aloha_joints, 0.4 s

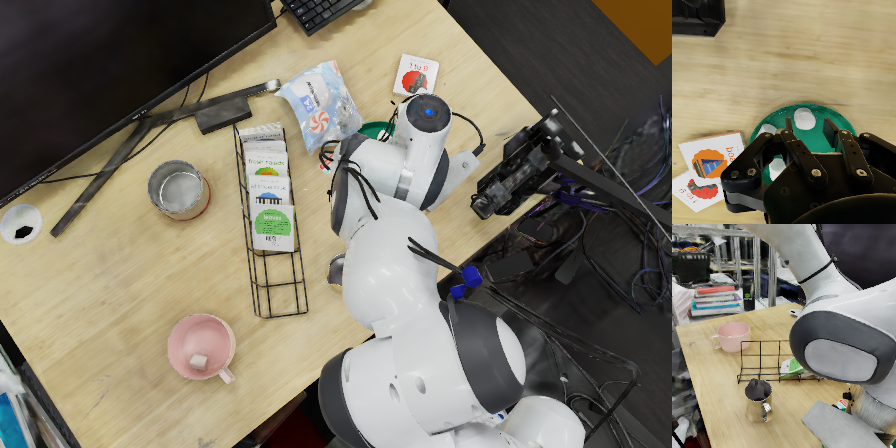R joints 17 35 -48 -124 43 141 -60, 459 -303 51, -1 -1 -100, 4 100 -1, 46. Camera 327 44 1170, 14 -15 -98, -71 -71 1
[0.292, 0.607, -0.846, -2.168, 0.749, 2.457, -1.054, 0.52]

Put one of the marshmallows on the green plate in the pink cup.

[0.252, 0.639, -0.801, -2.151, 0.796, 2.475, -1.087, 0.51]
